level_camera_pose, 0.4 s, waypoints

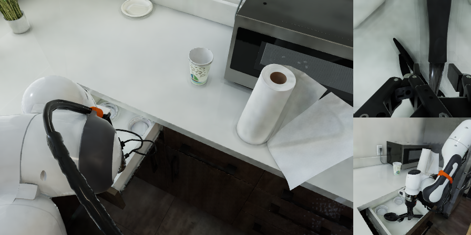R -278 918 475, 1 100 -1, -92 0 -40, 44. Camera 794, 0 82 58, 100 0 0
R431730369501600499408500460044

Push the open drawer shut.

R430729368501600499408500460045
